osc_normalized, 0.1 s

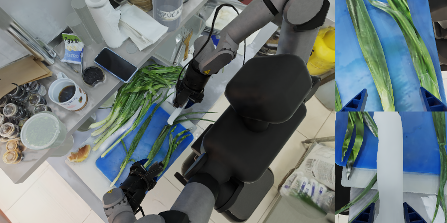R 241 26 197, -4 37 -93, 100 8 -1, 30. L 172 321 132, 8 -54 -84, -98 10 -15, 56. Camera 126 262 1019, 17 -19 -97, -75 -66 0

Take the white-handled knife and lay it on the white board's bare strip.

[0.000, 0.000, 0.000, 0.000, 0.000, 0.000, 1.00, 0.060, -0.180, 0.062, -0.136, 0.027, 0.025, -0.10]
